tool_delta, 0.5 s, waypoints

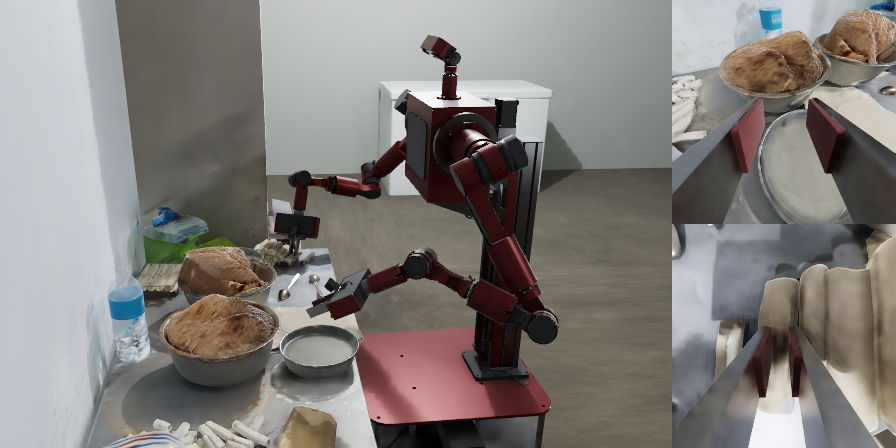R -159 884 2100, -13 90 -41, -95 0 30, 12. L -52 724 1370, -83 50 24, 28 0 96, 34. Camera 917, 0 34 94, 100 0 0

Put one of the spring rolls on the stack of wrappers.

R515496473500500500499 L502499500500500500499
